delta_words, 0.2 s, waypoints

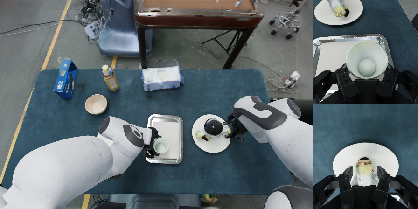R 355 832 218, -34 94 0, -3 -1 -100, 54. L 10 845 140, 61 78 -10, -16 0 -99, 68. Camera 905, 0 92 40, 100 0 0

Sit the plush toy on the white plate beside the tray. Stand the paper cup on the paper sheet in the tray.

R right 1 up 2 tipaway 0 open 1 L left 2 up 1 open 11
